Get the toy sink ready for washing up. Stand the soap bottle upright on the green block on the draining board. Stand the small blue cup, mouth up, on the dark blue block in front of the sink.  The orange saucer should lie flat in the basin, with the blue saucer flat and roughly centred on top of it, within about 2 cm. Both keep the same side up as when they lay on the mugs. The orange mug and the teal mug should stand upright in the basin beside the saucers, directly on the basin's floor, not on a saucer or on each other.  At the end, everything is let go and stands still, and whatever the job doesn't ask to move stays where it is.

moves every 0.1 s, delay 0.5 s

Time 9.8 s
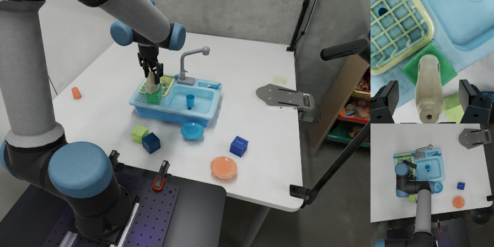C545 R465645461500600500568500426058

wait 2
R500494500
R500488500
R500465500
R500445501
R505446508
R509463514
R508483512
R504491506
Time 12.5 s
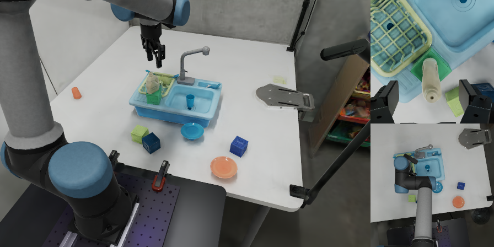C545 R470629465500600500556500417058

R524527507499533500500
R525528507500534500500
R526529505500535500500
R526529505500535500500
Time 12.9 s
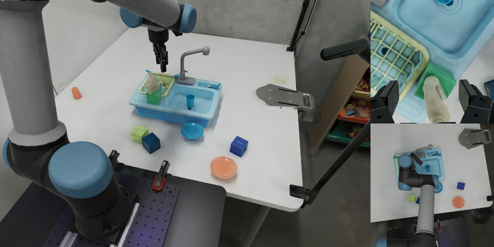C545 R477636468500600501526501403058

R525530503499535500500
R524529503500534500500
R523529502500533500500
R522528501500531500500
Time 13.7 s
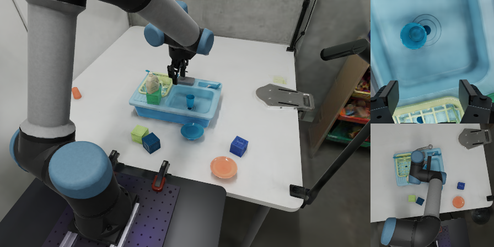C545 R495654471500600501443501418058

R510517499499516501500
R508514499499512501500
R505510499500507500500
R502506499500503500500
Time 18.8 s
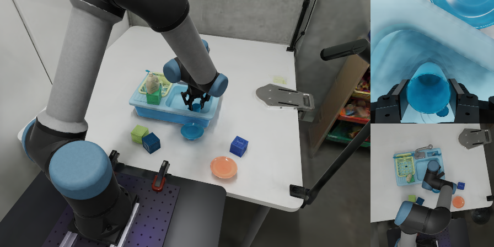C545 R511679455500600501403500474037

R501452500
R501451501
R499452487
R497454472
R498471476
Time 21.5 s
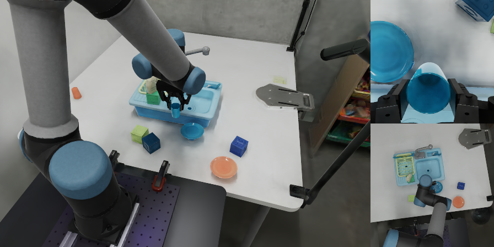C545 R486663432500600500404500529037

R475507478500516500490
R481505483500512500490
R488503490500507500490
R494501495500503500490
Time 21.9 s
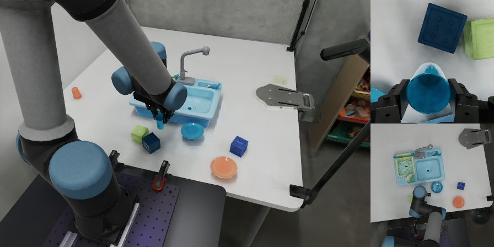C545 R472668421500600500418501557037

R497501499
hold
hold
hold
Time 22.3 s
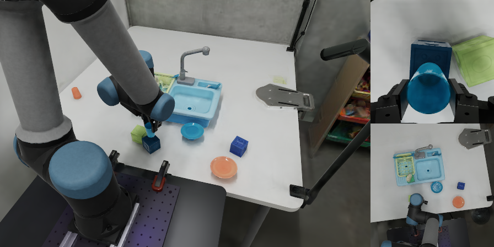C545 R465670415500600499429501571037

hold
R500506499
R500512499
R500513499
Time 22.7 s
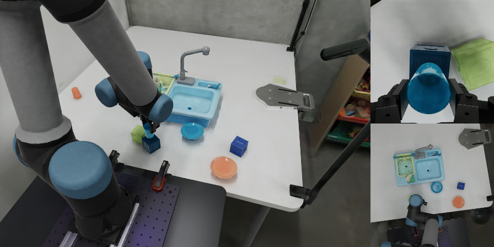C545 R464670414500600500429501571037

R499511499
R499508499
R499506499
R500503499
hold
R500502499500500500523
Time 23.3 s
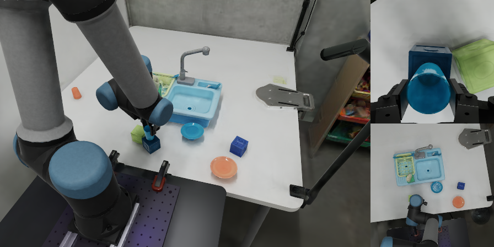C545 R464673414501600500429501571037

R499502499500500500523
R499501499500500501523
R500500499500500501517
R500500500500500500506
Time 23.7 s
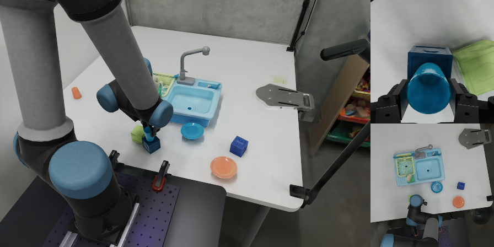C545 R464674414501600500429501571037

hold
hold
hold
hold
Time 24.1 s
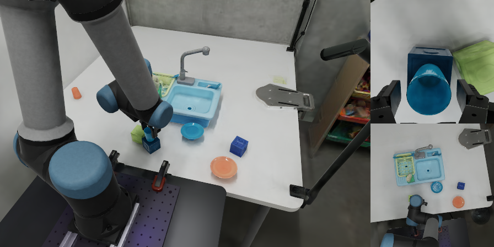C545 R464675414500600500429500571060

hold
hold
hold
R500494500
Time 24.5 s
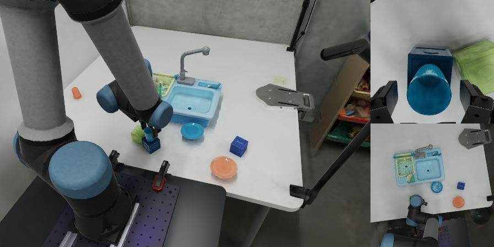C545 R464675414500600500429500571060

R500488500
R501477501
R501471501
R514463494
R527460486
R524473488
R511488496
hold
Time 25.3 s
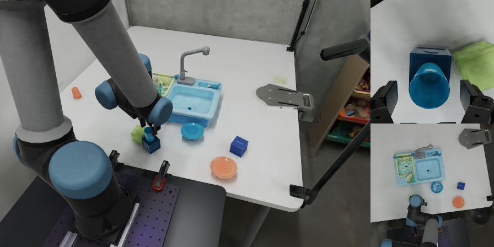C545 R464668414500600499429501571060

hold
hold
hold
R502500501500500501500
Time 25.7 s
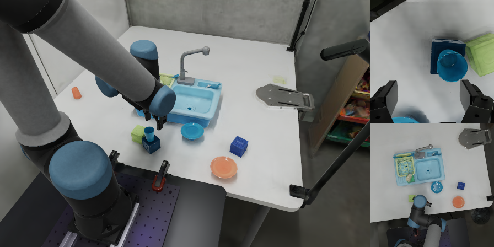C545 R470659410500600500429500571060

R508502500499500503500
R516506499498499507500
R526509498497498511500
R534512496497498515500
R541513493499498517500
R547515489501499520500
R552514486504499522500
R556514481508501524500
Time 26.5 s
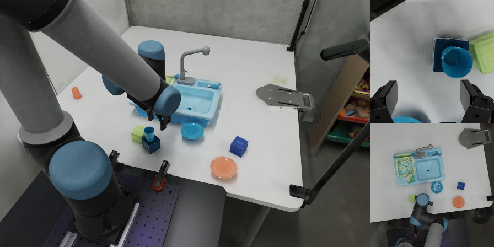C545 R475660410493600498428497570060

R558513476512502524500
R560513471516504523500
R561511467519506521500
R560510462522508518500
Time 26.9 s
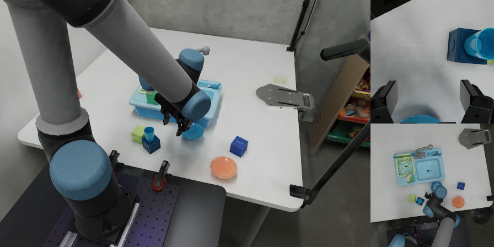C545 R492665407469595498430479568060

R558509459524510515500
R555508456525511511500
R551507455524512509500
R544506455522512506500
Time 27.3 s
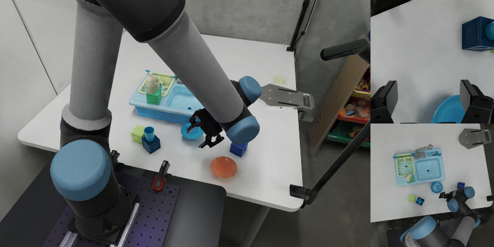C545 R514669397443581516443448564060

R538506459519512504500
R530504464516511501500
R522504472512508501500
R512502482507505500500
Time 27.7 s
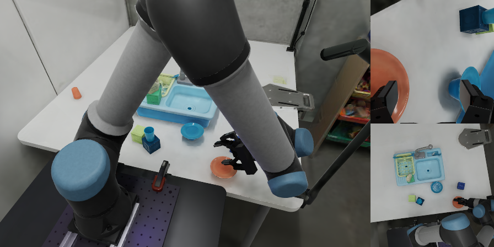C545 R534672381436561546461422550060

R505502493503502501500
hold
hold
hold
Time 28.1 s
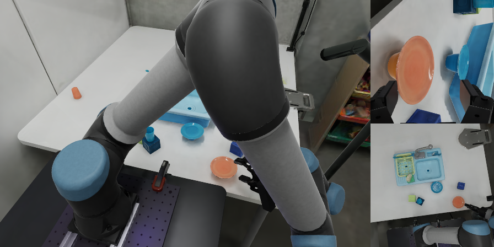C545 R546673368442548566470412537060

hold
R498506502500500500475
R496511505500500500475
R494514507500500500476
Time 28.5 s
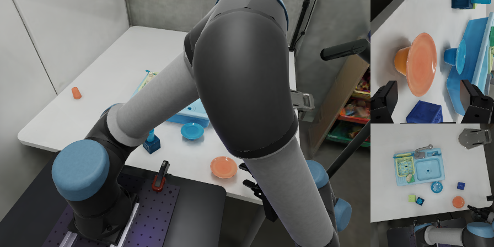C545 R547674366443546568471411535060

R493514508500500500490
R493514508
R493515508
R494512507
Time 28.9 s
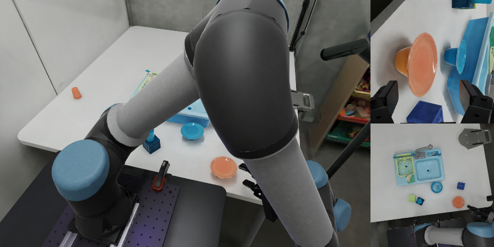C545 R547675366443546568471411535045

R492510508
R491508510
R489509512
R491508511
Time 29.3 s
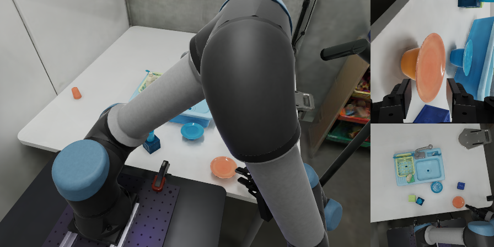C545 R545680369443546568470411535035

R492507509
R494504506
R495503504
R497502502500500501465
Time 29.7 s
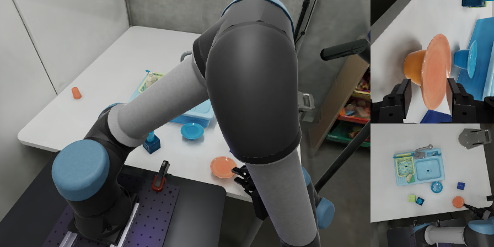C545 R543684372443546568470411535035

R498501502500500501465
R498501502500500500466
R498500501500500500480
R499500501500500500493
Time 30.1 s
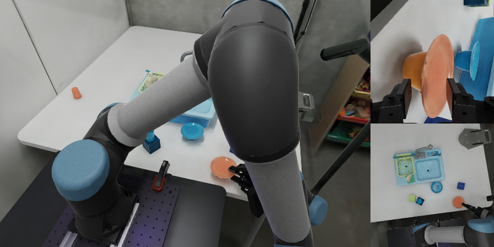C545 R541685374443546568470411535035

R500499500500500500493
R500500500500500500493
hold
hold
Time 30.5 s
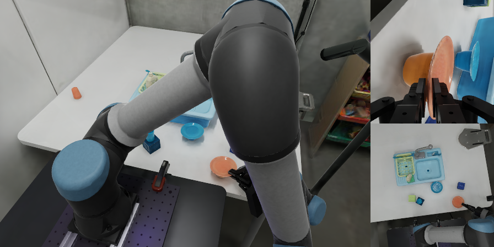C545 R541686374443546569471411535007

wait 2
R500494500
R500488500
R500480500
R500477500
R494467515
R487459531
R483453543
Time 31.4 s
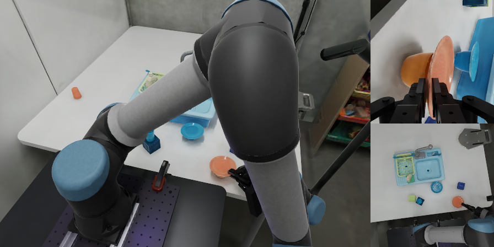C545 R540684374443545569471411535007

R483453543
R483453543
R482453543
R488470527
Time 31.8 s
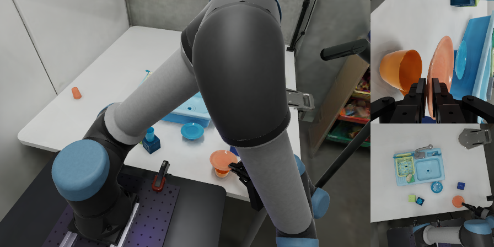C545 R539673379443545569471411535007

R494487511
hold
hold
hold
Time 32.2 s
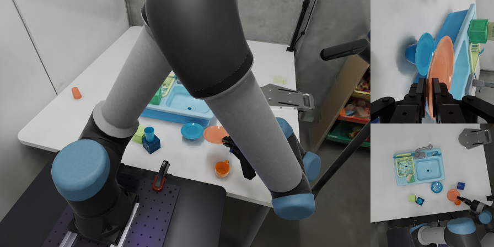C545 R533656395443545569471411535007

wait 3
R500501503499499500493
R499504510497499499493
R498509521493498498493
R497513533490497496493
R494515544488497495493
R491515553487497494493
R487514561487498493493
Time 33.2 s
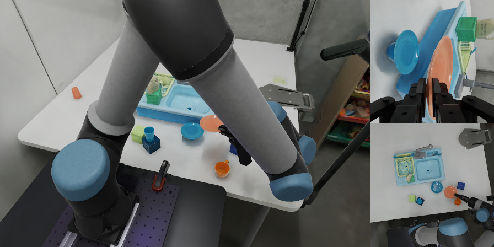C545 R531653399443546568471411536007

R483511567487499492493
R478508571489500491493
R473503572492501491493
R468500571495502491493
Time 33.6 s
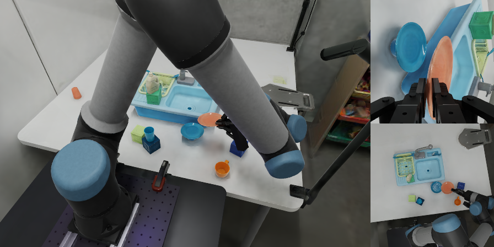C545 R529658413444559558464419547007

R465496566497503492493
R464495559498503494494
R466494549499502496494
R472495537500501497494
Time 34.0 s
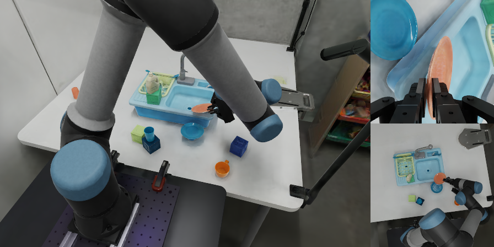C545 R521661438451572549456431557006

R482497523
R492500510
R498502503
R500502501
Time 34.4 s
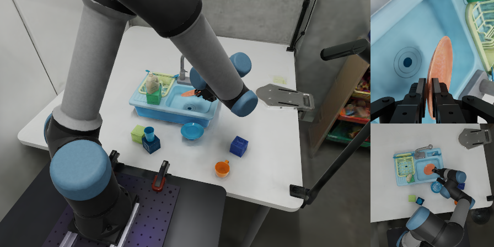C545 R509658460459577548452437561006

R500502501
R500502501
hold
hold
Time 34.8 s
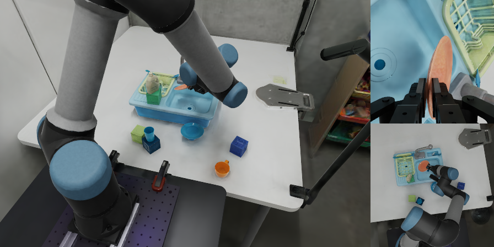C545 R504657466461578549451437561006

hold
hold
R500506502
R499512503
R498516503
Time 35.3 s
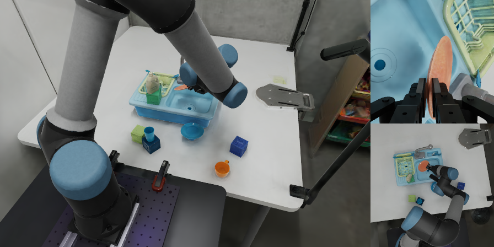C545 R504658466461578549451437561006

R498516503
R497516502
R497516502
R498510501
R498511501
R498512502
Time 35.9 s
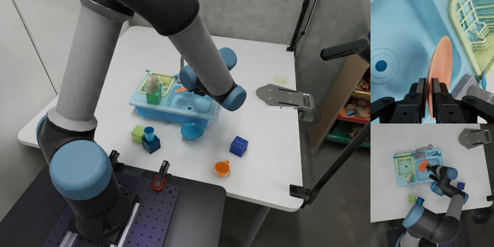C545 R504662467461578549451437561006

R497517503
R497516503
R497516503
R498516503
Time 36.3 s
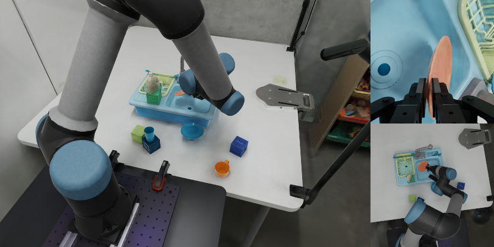C545 R503667467461578549451437561006

R499510502
R499508501
R499506501
R499507501
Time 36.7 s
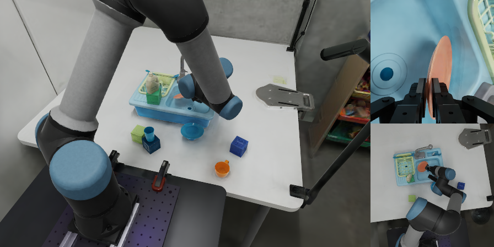C545 R502673469461578549451437561006

R499504501
R500502501
hold
R500500500500501500540
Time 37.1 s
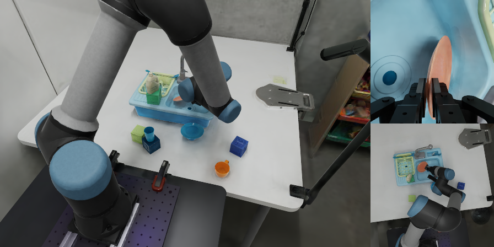C545 R502676469461578549451437561006

R500500500500501500540
R500500500500500500540
R500500500500500500534
R499500500500500500523
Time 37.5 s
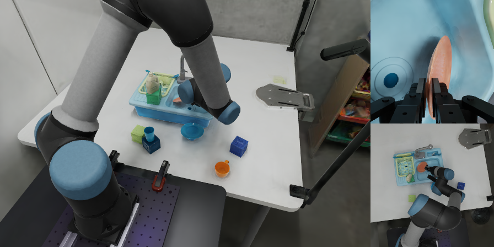C545 R502677469461578549451437561006

R499500500500500500512
hold
hold
hold
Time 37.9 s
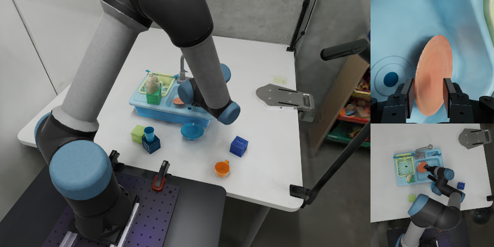C545 R502677470461578549451437561040

hold
hold
hold
hold
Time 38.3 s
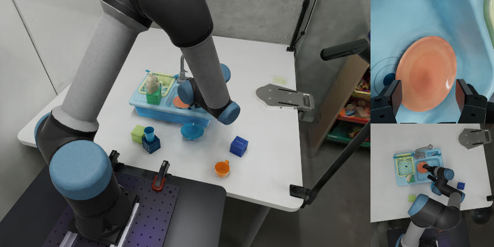C545 R501677469461578549451437561052

R503493497
R505485494
R507464491
R508448491
R509448483
R511460476
R512468470500501500521
R512468470500501500521
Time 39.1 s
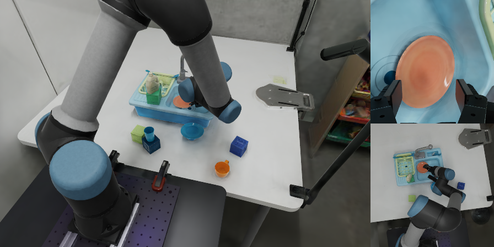C545 R502673468461578549451437561052

R507479480500500500520
R503491491501500500508
hold
hold
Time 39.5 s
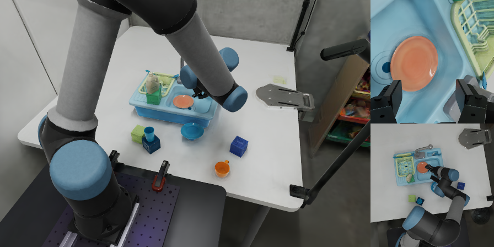C545 R506656461461578549451437561053

hold
hold
R503502496499500498500
R509509487499498495500
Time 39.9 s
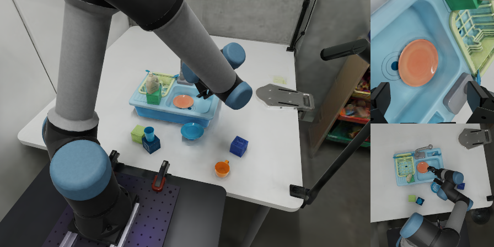C545 R507651456461578549452437561073

R518520474498495490500
R526530460497491485500
R531537447494488481500
R534541436492486480500
R534542428490485479500
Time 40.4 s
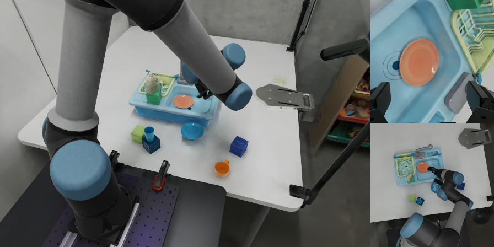C545 R509652454462579548450439561073

R532540422488483480500
R528537419486482482500
R524532419485482485500
R518527422485483487500
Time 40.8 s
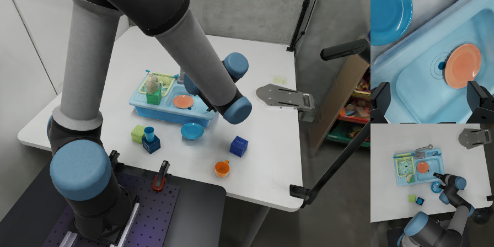C545 R519664437475589539430455556073

R512520429486485490500
R507515440487487493500
R504510455490490496500
R502506472494494497500
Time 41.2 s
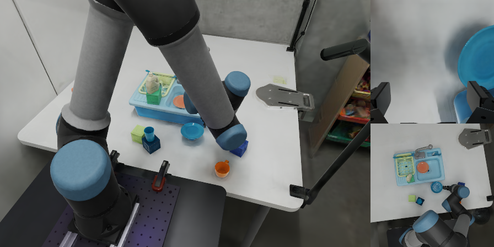C545 R530678408490598519411483543073

R500504487497497499500
R499502496
hold
hold
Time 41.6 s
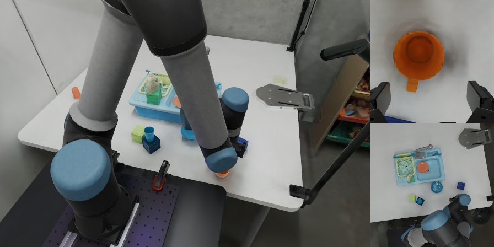C545 R534683385499600502404499528073

hold
R500507500
R500513500
R500517500
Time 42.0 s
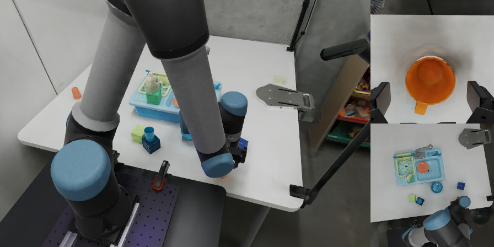C545 R534684382500600500403500526073

R500511500
R501508500
R501507500
R501507500
R501505500
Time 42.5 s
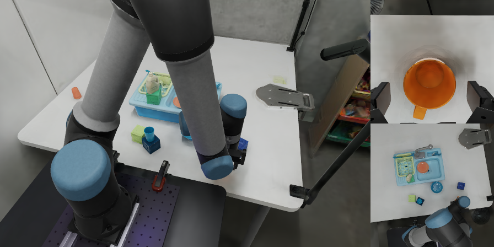C545 R534687382500600500403500526073

R501503500500500500460
R501502500500500500460
R501500501500500500460
R502500501501500500460
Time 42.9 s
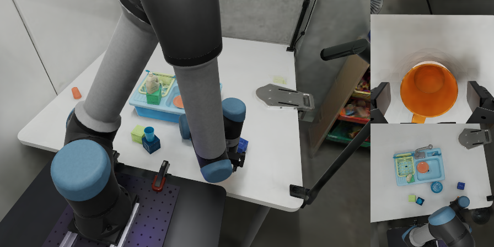C545 R534690382500600500403500526073

R501498500501500500460
R501499500500500500460
R500498500500501499460
hold
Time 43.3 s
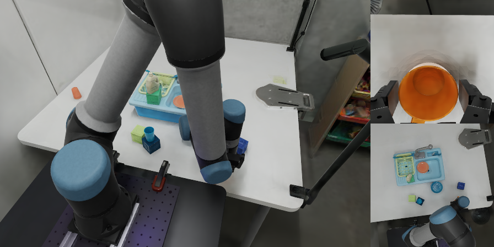C545 R534691382500600500403500526052

hold
hold
hold
R501494500
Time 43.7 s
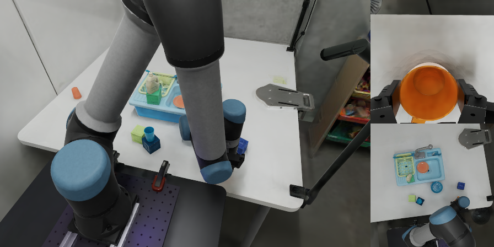C545 R534690382500600500403500526052

R501488500
R501485500
R500487500
R487476511
R474463522
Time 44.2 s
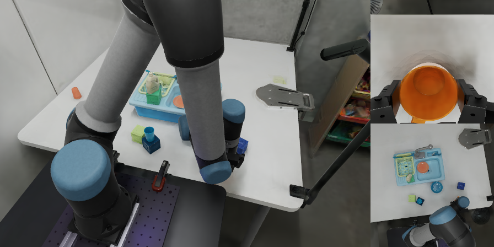C545 R534690382500600500404500526052

R465453530
R465454530
R465454530
R464454529
